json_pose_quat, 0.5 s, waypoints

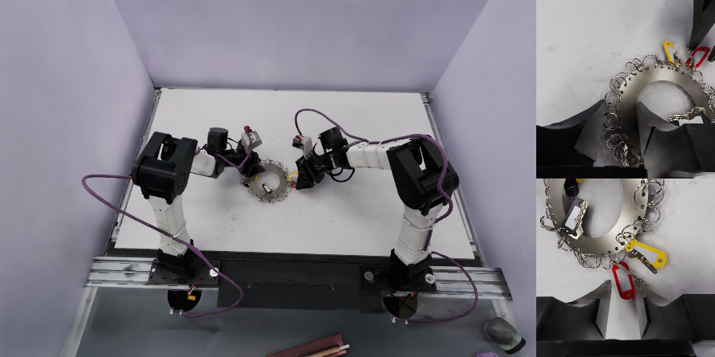R 305 -35 25, 8 71 -70, 79 -47 -39, 32. L 375 104 34, 37 -83 -42, -89 -44 9, 43. Camera -186 41 880, 51 3 -86, 3 -100 -2
{"right": {"position": [0.305, -0.035, 0.025], "rotation": [0.330, -0.833, -0.394, -0.204], "gripper": 0.032}, "left": {"position": [0.375, 0.104, 0.034], "rotation": [0.316, 0.726, -0.424, 0.438], "gripper": 0.043}}

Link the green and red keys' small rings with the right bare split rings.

{"right": {"position": [0.303, -0.034, 0.030], "rotation": [0.335, -0.830, -0.395, -0.208], "gripper": 0.033}, "left": {"position": [0.372, 0.108, 0.022], "rotation": [0.306, 0.738, -0.422, 0.429], "gripper": 0.032}}
